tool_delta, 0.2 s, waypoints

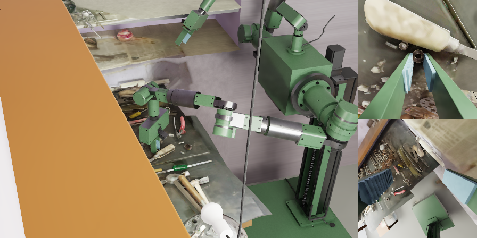R 13 940 1942, -55 83 -13, 31 35 88, 86. L -94 1202 1500, 1 100 0, -46 0 -89, 18. Camera 1220, 0 58 82, 100 0 0

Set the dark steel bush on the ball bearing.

R500500500500500500499 L500498467500500500482
